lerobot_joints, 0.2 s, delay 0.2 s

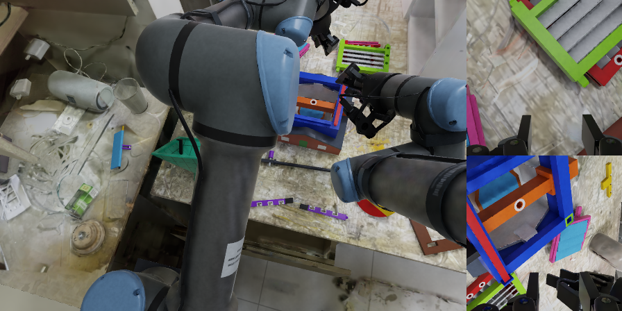R joints -64 -112 -131 18 99 -124, 575 -74 245, 56 46 -69, 23 72 66, 32. L joints -96 -143 -69 -46 77 34, 797 -11 123, 17 -24 -96, -68 -73 7, 40. Camera 91 7 885, 36 21 -91, 23 -96 -13
{"right_j1.pos": -63.7, "right_j2.pos": -112.1, "right_j3.pos": -130.9, "right_j4.pos": 18.4, "right_j5.pos": 99.2, "right_j6.pos": -123.9, "right_grip.pos": 36, "left_j1.pos": -95.6, "left_j2.pos": -142.9, "left_j3.pos": -69.0, "left_j4.pos": -46.4, "left_j5.pos": 77.2, "left_j6.pos": 34.3, "left_grip.pos": 45}

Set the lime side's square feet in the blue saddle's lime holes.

{"right_j1.pos": -66.0, "right_j2.pos": -111.4, "right_j3.pos": -129.9, "right_j4.pos": 17.7, "right_j5.pos": 105.8, "right_j6.pos": -119.8, "right_grip.pos": 41, "left_j1.pos": -97.4, "left_j2.pos": -146.1, "left_j3.pos": -65.3, "left_j4.pos": -44.0, "left_j5.pos": 81.1, "left_j6.pos": 25.3, "left_grip.pos": 45}
